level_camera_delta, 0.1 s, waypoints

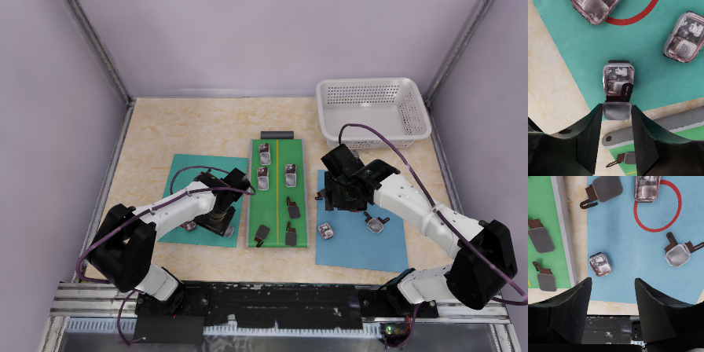R 187 833 391, 0 92 38, 100 1 -1, 54. L -154 907 365, -28 95 15, 38 -4 92, 33. Camera 954, -3 86 51, 100 3 0

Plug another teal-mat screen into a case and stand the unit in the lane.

R500500500499501500501 L503519499495501500485
